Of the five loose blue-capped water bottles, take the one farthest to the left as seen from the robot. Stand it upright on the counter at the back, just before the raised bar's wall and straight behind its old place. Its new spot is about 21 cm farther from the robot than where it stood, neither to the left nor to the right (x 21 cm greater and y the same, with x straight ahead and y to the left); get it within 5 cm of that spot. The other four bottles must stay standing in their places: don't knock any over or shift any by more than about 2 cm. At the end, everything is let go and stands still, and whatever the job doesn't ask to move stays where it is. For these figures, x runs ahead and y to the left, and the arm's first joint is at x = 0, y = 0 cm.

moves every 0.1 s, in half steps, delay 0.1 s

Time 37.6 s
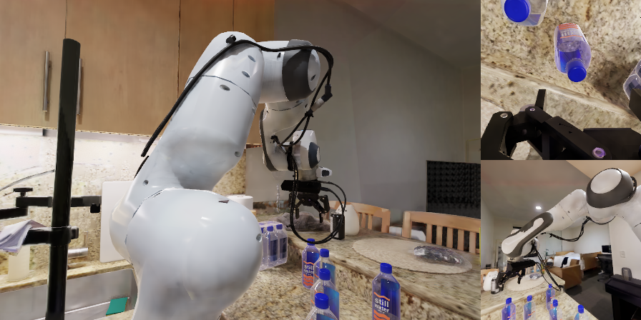C498 R571554480514597520419500558088e514456363

hold
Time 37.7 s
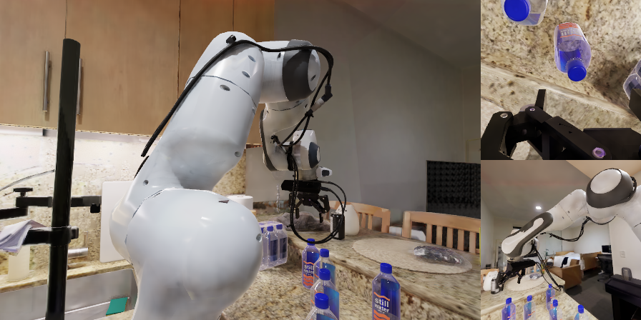C498 R571553480514597520419500558088e514456363

done
